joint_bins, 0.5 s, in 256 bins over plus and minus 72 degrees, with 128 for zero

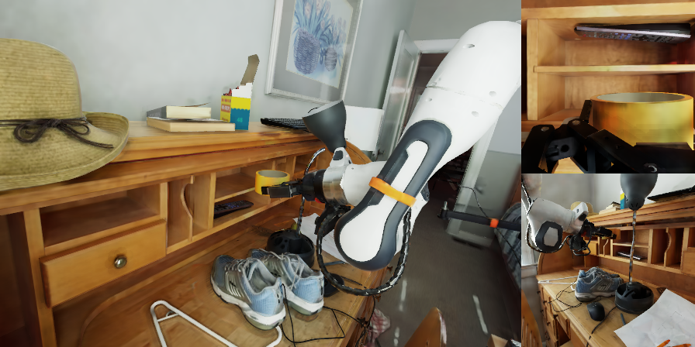R joints -20 26 12 -140 1 238 -7, 658 -103 456, 94 -14 -32, 15 99 0, 88. Camera 354 465 669, 50 -82 -27, -83 -54 11

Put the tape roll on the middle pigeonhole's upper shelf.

128 130 128 131 128 127 128 138
